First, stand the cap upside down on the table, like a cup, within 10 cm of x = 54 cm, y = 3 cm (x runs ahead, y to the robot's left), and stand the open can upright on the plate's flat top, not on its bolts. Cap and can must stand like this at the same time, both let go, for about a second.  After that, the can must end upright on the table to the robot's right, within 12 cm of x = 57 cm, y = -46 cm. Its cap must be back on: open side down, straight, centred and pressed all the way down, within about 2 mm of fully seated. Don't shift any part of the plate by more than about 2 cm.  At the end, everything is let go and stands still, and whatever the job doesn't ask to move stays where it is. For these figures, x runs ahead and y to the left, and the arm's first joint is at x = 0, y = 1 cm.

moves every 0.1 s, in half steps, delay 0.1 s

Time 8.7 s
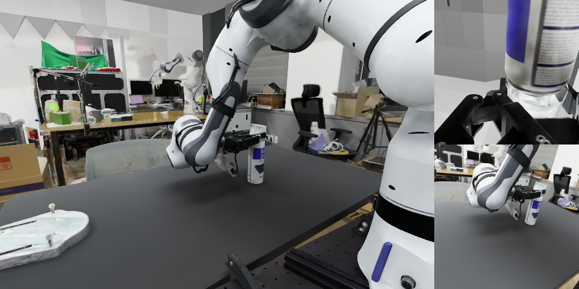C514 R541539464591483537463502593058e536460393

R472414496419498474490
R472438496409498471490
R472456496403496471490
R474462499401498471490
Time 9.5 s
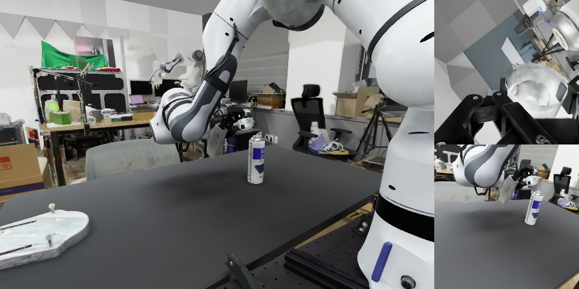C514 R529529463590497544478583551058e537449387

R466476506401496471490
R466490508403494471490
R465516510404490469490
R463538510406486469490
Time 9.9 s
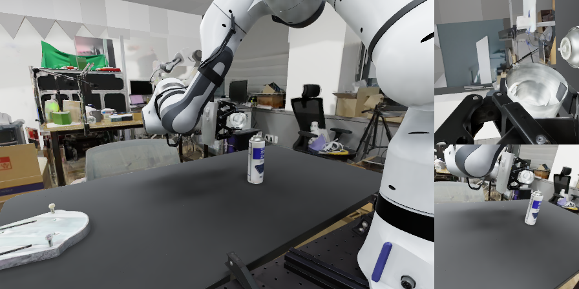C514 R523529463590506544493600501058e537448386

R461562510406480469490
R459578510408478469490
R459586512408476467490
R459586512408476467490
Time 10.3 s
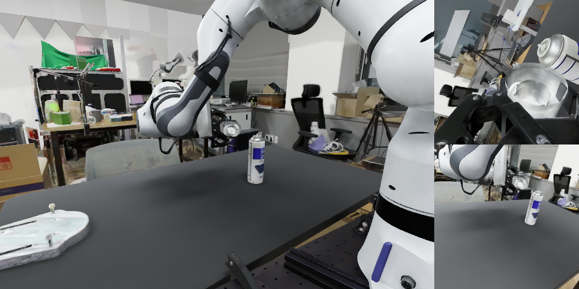C514 R517540463587516547511587452058e536451387

R457586514408476469490
R455584516408476469490
R455584516408478469490
R453584515408478469490
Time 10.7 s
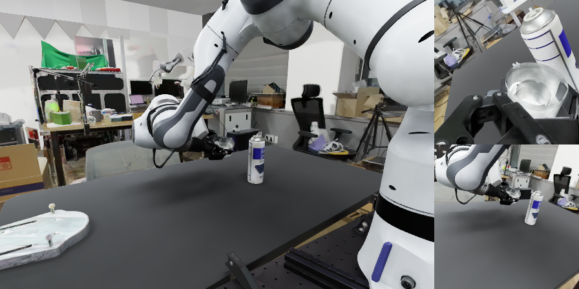C514 R511556462584525548531550419058e533459390

R457590516419480474490
R461596516431482476490
R473584517457490486490
R483570517478494491490
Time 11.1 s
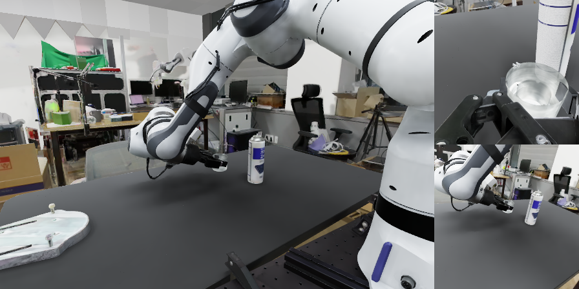C514 R506571462583534544544507411058e530470393

R491544518492498496490
R493522522
R493500524
R493486524506498500490
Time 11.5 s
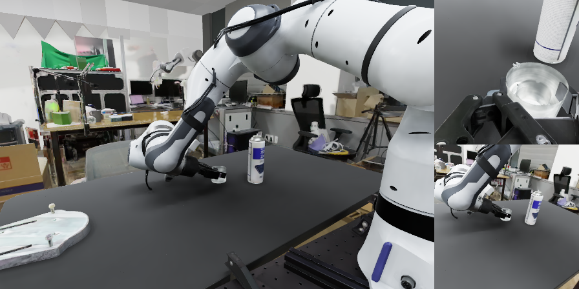C514 R505581461584535541545498411058e528478394

R493480524506496500490
R495480522506496500490
R495480522506496500490
R497480520506496500490
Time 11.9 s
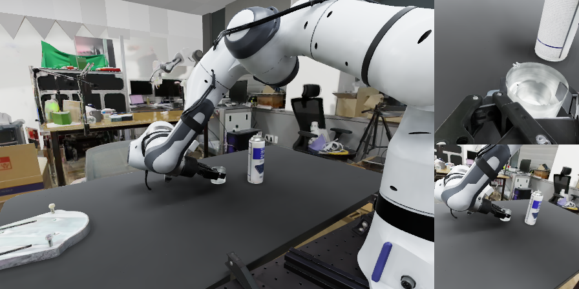C514 R505581461584535541544498410058e527479393

R497480518506496500490
R497482514
R500486508
R500488504
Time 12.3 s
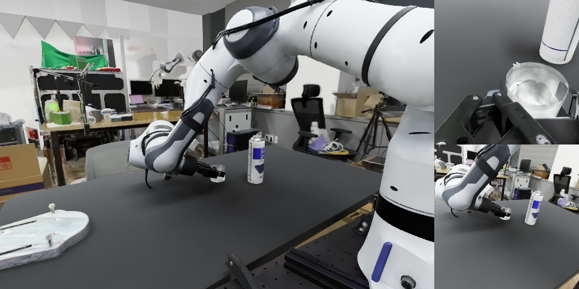C514 R504580463584535542545500411058e527479393

R502494502
R504498500
R504500498
R504500498
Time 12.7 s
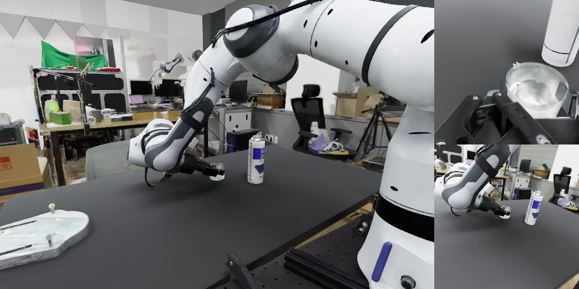C514 R504579464583535543545501411058e527478393

R504500498
hold
hold
hold
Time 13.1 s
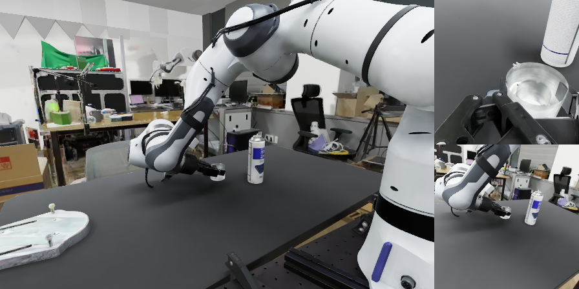C514 R504579464583534543546500411058e527478393

hold
hold
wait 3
R500512498
R498520498
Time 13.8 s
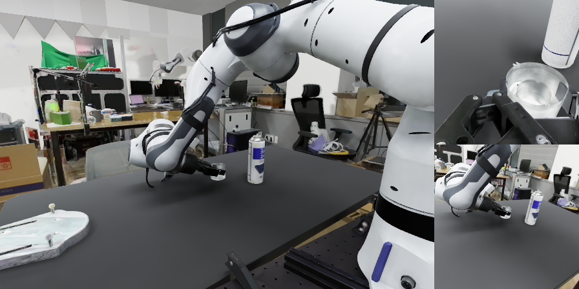C514 R505579464583534544546500411058e527478393

R498528498
R498534498
R498532500
R498526500
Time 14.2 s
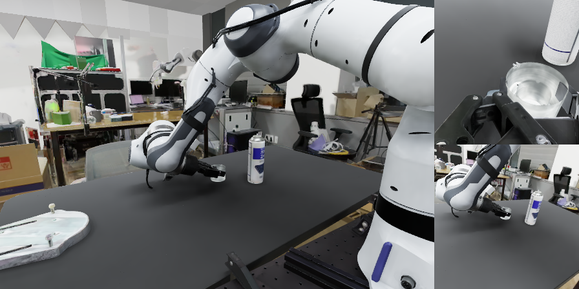C514 R505581464583535544547500412058e527478393

R496520500502504500529
R494514500502504500529
R494514502502504500529
R494512502502504500522
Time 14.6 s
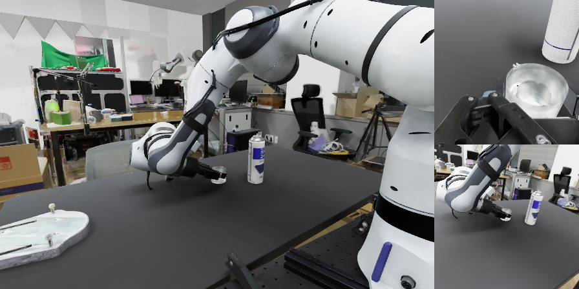C514 R505582464583535544547499412069e527479393

R492500500502504500514
R492484498502502500505
R490444495
R488406491
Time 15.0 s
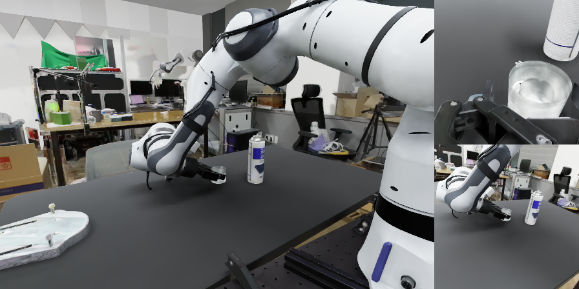C514 R504582464583535544546500411087e527479393

R509364482498510504500
R532334472493518510500
R568330458485528521500
R597336453480532529500
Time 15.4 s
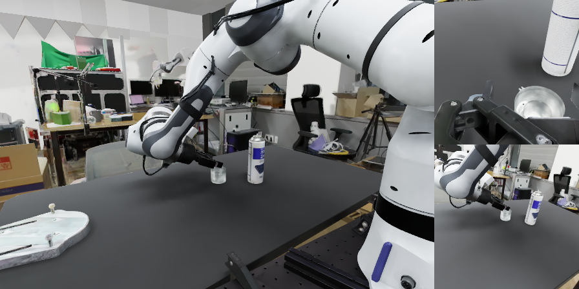C514 R503568465583538540542504409087e529470392

R609358452480532529500
R605384454483526527500
R581420454485518519500
R559448455489510513500
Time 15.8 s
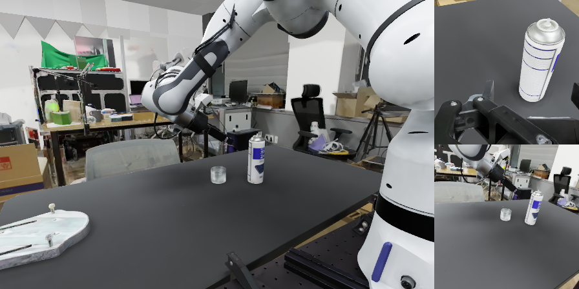C514 R515547463582553522524504403087e542450391

R534472460492504508500
R518488465492500504500
R512494469492498502500
R509496474494498502500
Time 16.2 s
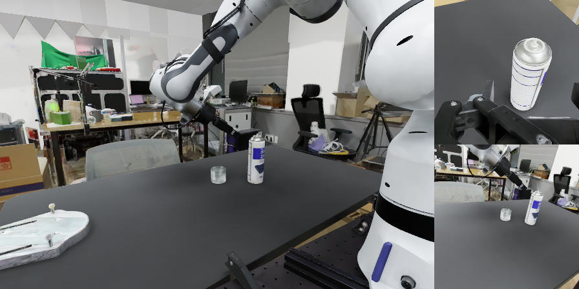C514 R520543461581556518520503402087e547444389

R509494476494498504500
R507490478494500504500
R507488482
R507488488
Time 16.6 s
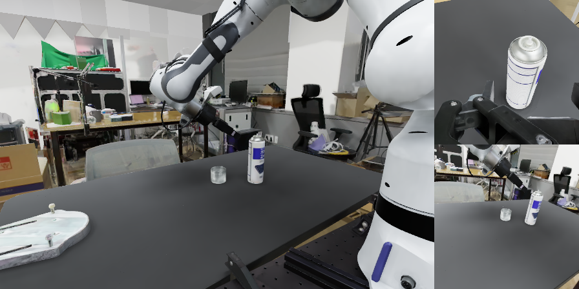C514 R520544458580557517520501402087e548443389

R504494494
hold
hold
R498504502
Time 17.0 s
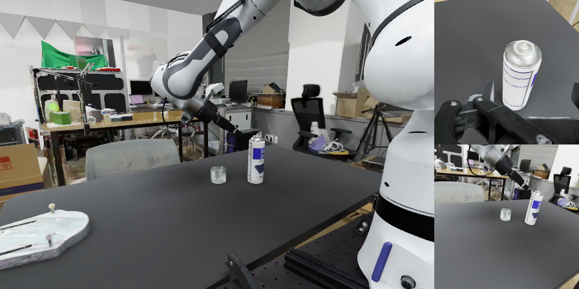C514 R521542457580558517521500402087e549441387

R498504502
R498502504
R498502504
R498502504
R498502504
R498502504
R498502504
R498502504
R498502504
R498502504
R498502502
R498502502
R498504502
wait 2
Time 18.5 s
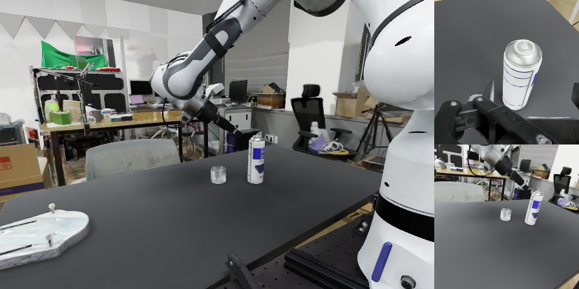C514 R521542457580558517521500402087e549441388

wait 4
R506500500
R512506503
R530518506
R546530510
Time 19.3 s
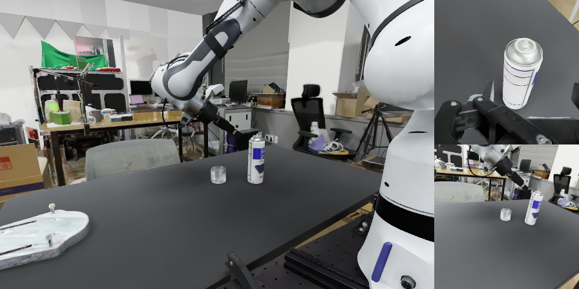C514 R521543458580558516520500402087e549441388

R563544513
R575552516
R577552514
R575548512504496498500
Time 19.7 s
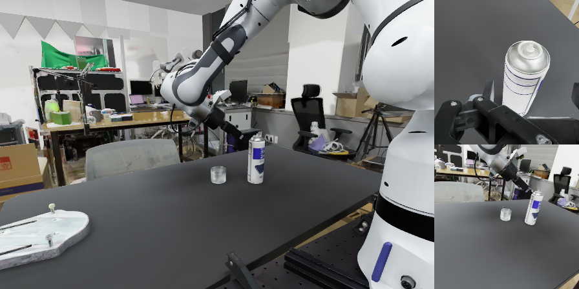C514 R528549460580558514519498402087e551442390

R564540509504494498500
R554534507506496498500
R538524504506496500500
R528516502506496500500
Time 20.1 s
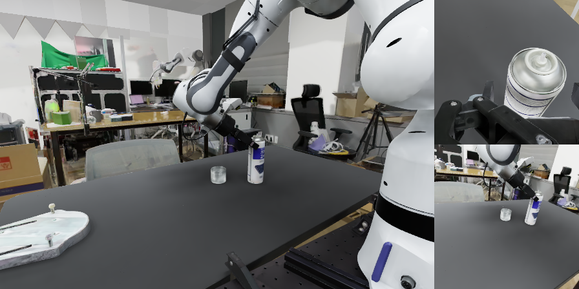C514 R537555462580558514520497402087e554442391

R518510499508496500500
R514504499508498500500
R510502497508498500500
R510500499508498500500
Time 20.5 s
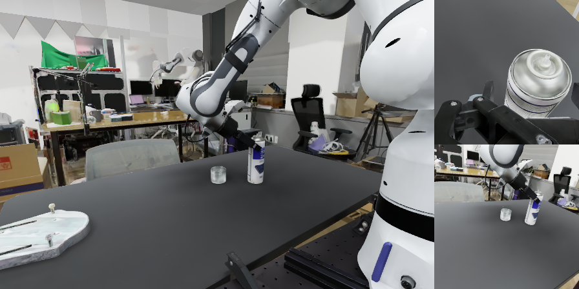C514 R539556462580558515520497402087e555442392

R510500499506498500460
R510502499506498500460
R510500497506498500460
R508496496504498500460
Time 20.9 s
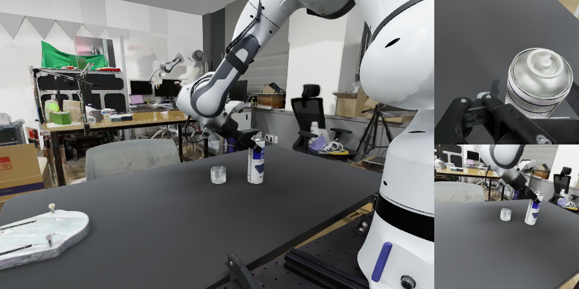C514 R539557462580558516520499402071e555442392

R506492498502498500460
R504492498502498500460
R502492500502500500460
R502492500500500498460
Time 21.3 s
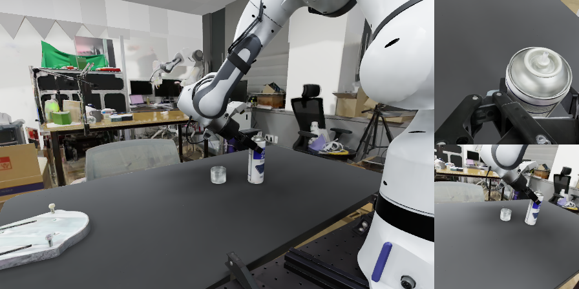C514 R540558462580558517521500402059e556441391

R500492502
R500494502
R500496502
hold
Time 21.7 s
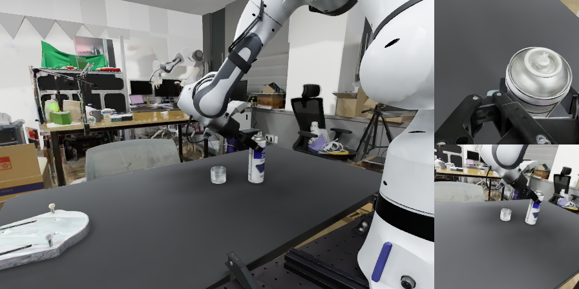C514 R540557462580558517521500402059e556441391

hold
hold
hold
hold
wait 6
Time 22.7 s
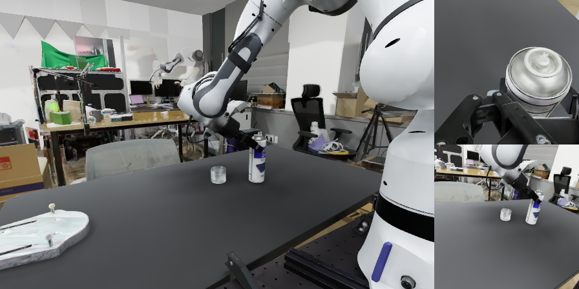C514 R540557462580557517521500402059e556441391

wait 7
R498490498
R498476500
R498438498
R498402496
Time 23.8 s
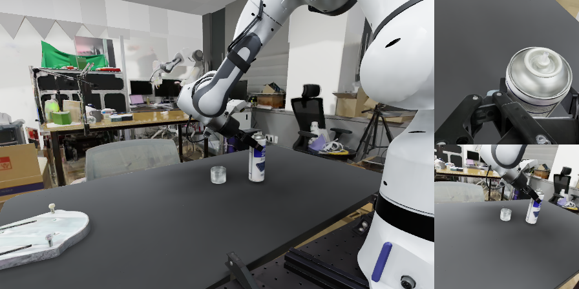C514 R540555462581557517521500402059e556440390

R475370479500492502490
R450350461500484504490
R412382431500470504490
R387422408500458502490
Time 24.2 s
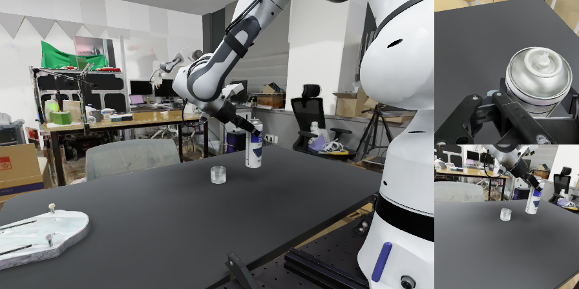C514 R535540463579557521526500403059e556435384

R374462391500450500490
R372488389500446500490
R373498397500444500490
R373498409502442502490
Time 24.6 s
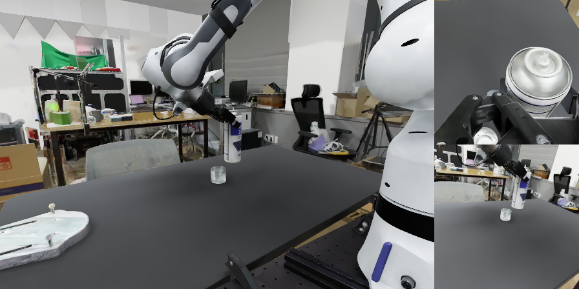C514 R513533448572557538547499412059e551429374

R372496419502442502490
R368494421502440504490
R366494421502440504490
R364494421502440504490
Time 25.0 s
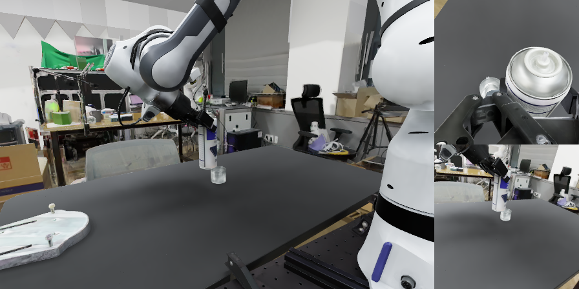C514 R491533434559558557570499429059e546427368

R362494418502440502490
R360496418502442502490
R356500418500442502490
R352504418500442504490
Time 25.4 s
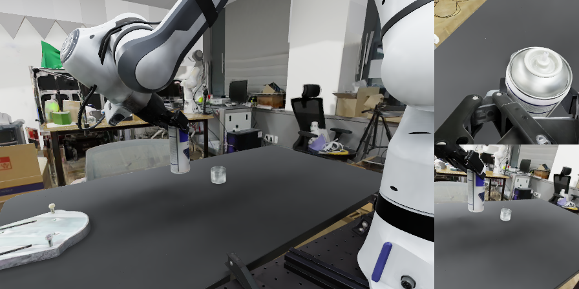C514 R470532421540557572587499452059e541427363

R348508418498442504490
R342508419498442504490
R340510417496442502490
R338510417496444502490
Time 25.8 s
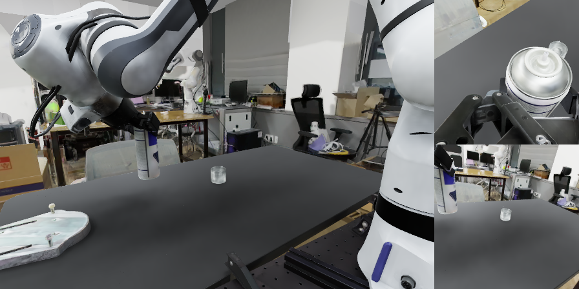C514 R448531408518556581598499479059e536429359

R336510415494444502490
R334510413494444502490
R334510413494442502490
R333510411494442502490
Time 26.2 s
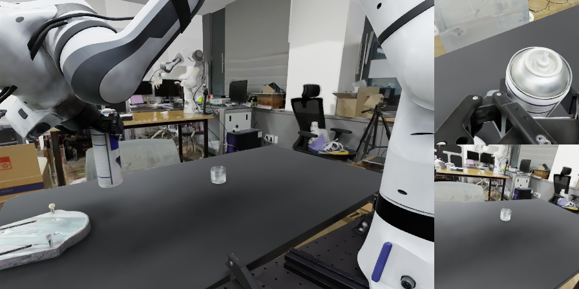C514 R425531395495556583600499507059e530433358

R335514411494444502490
R335516411494444502490
R362544428496454502490
R389570446496464502490
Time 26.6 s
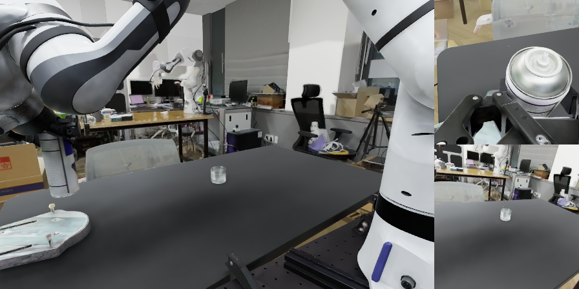C514 R403532382473556578594498534059e523439357

R430586468494476502490
R455588482494484502490
R471568488494490504490
R476544491494494506490
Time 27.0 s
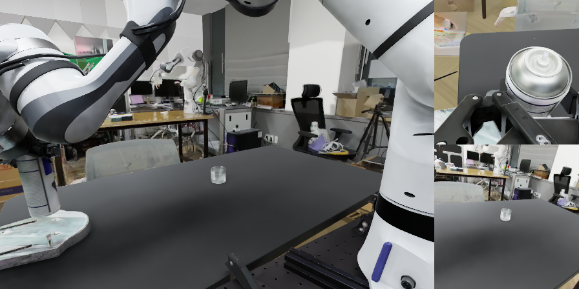C514 R394543378466557575590496544059e517447357

R479522489494496508490
R481508487493496510490
R483502487493496510490
R485500487493496510490
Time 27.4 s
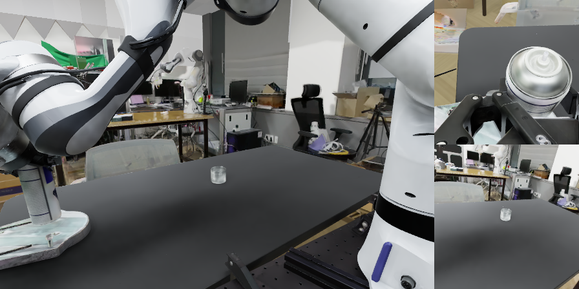C514 R394547378466557575590496544059e515450357

R485502487494496508490
R487502487494496508490
R489502489496496508490
R494502494498498506490
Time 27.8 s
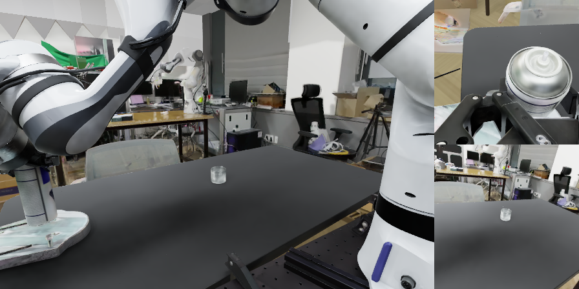C514 R392547377464558573589498545059e515450357

R498502496
hold
hold
hold
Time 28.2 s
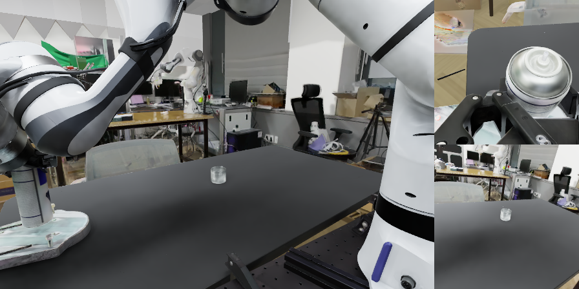C514 R391547377462557573589501545059e515450357

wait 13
R502508502
R502518502
R502530502
R500538500
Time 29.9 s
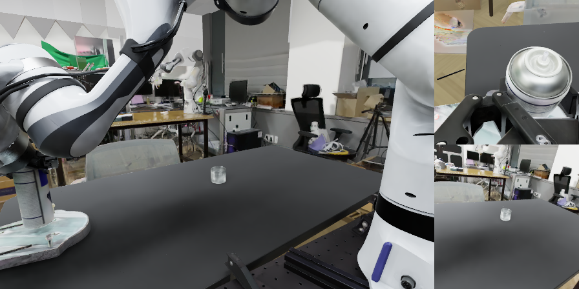C514 R392548377462557573589500545059e515450357

R496532496
R494524494
R492512494498498500529
R490506495498498500529
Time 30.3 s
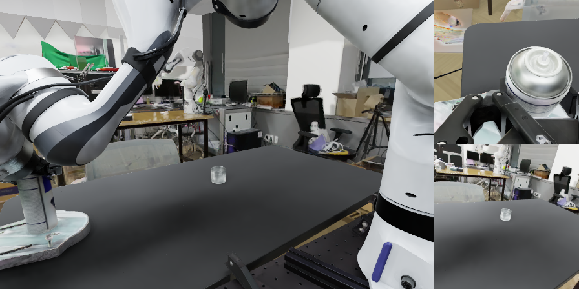C514 R393552377463557573589500545059e514451358

R490506497498500500529
R492506498498500500522
R497502490498500500513
R501500484498500498505
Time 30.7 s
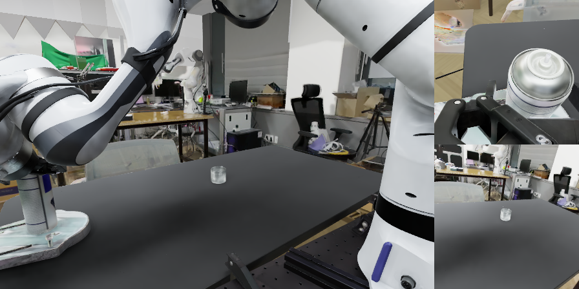C514 R392551377462557573589500546086e514451357

R512486469
R520472455
R531460448
R543454446
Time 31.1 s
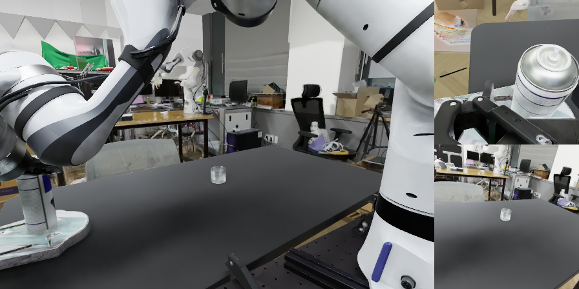C514 R391550373460557572588501547088e514450356

R546460460
R548470473500506496500
R543482488500506496500
R540492498500508496500
